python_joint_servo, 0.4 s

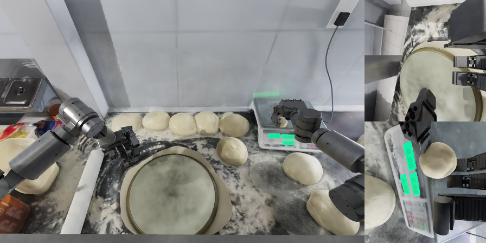R joints -54 83 -117 41 106 30 90, 692 -509 141, 0 1 -100, -68 74 1, 47, tips -58 -61 140, -73 -122 139, -42 -127 131, -5 -90 64. L joints -136 -72 -43 80 -20 -86 116, 443 222 156, -60 -60 -52, 23 50 -84, 47, tips -57 82 129, -64 134 124, -42 161 129, -11 105 31. Torso joints 193. Base. Camera 59 0 803, 69 1 -72, 1 -100 -1
right.servo_j([-0.947, 1.455, -2.038, 0.713, 1.851, 0.527, 1.569])
right.gripper.move(0.047)
right.move_thumb(-0.058, -0.061, 0.140)
right.move_index(-0.073, -0.122, 0.139)
right.move_middle(-0.042, -0.127, 0.131)
right.move_ring(-0.005, -0.090, 0.064)
left.servo_j([-2.372, -1.257, -0.758, 1.403, -0.356, -1.500, 2.030])
left.gripper.move(0.047)
left.move_thumb(-0.057, 0.082, 0.129)
left.move_index(-0.064, 0.134, 0.124)
left.move_middle(-0.042, 0.161, 0.129)
left.move_ring(-0.011, 0.105, 0.031)
torso.move(0.193)
base.move(0.000, 0.000, 0.000)

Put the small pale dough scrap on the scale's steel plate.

right.servo_j([-0.805, 1.537, -2.025, 0.422, 1.606, 0.503, 1.837])
right.gripper.move(0.033)
right.move_thumb(-0.059, -0.061, 0.140)
right.move_index(-0.073, -0.122, 0.140)
right.move_ring(-0.006, -0.090, 0.064)
left.servo_j([-2.383, -1.255, -0.760, 1.416, -0.363, -1.518, 2.030])
left.gripper.move(0.050)
left.move_index(-0.064, 0.133, 0.123)
torso.move(0.186)
